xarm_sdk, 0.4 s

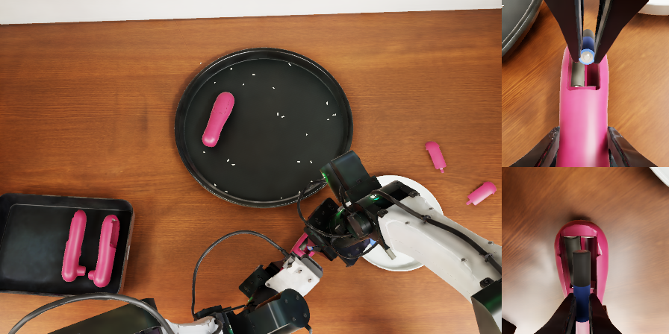R 229 -49 53, -3 40 -91, -67 -69 -28, 9. L 187 -3 32, 67 -38 -64, -63 -74 -22, 31. Camera 29 37 925, 37 3 -93, 0 -100 -3
right.set_servo_cartesian([228.7, -48.9, 53.0, -163.1, 17.2, -39.3])
right.set_gripper_position(83)
left.set_servo_cartesian([187.4, -3.1, 31.9, -160.8, -47.3, -55.0])
left.set_gripper_position(275)

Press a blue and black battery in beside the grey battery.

right.set_servo_cartesian([228.5, -52.1, 42.1, -164.6, 16.9, -40.2])
right.set_gripper_position(0)
left.set_servo_cartesian([187.3, 0.8, 29.9, -160.8, -47.1, -54.3])
left.set_gripper_position(157)
